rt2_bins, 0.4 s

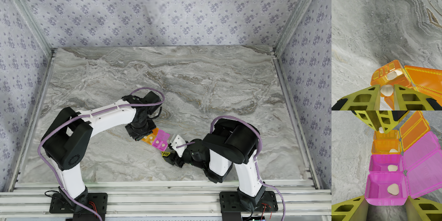R 206 -14 11, 45 79 -42, 87 -50 0, 38. L 253 80 41, 6 -3 -100, 50 -87 6, 11. Camera -164 -15 963, 50 0 -87, -1 -100 -1

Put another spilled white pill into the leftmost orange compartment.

0 128 128 128 128 128 128 255 128 129 128 128 127 128 197
